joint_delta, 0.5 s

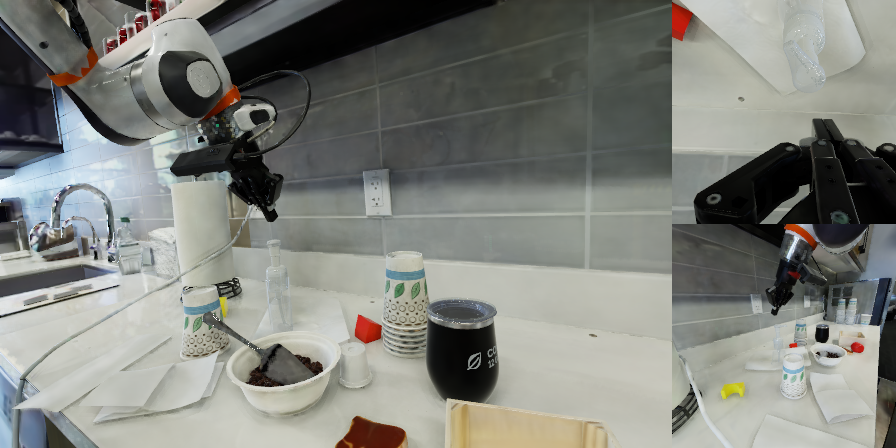R joints 5 -15 22 -143 -2 158 15, 508 241 242, 48 12 -87, -24 97 0, 0. Camera 136 -324 281, 70 71 -10, 71 -70 -7

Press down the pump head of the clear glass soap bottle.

R499500498485502516496501
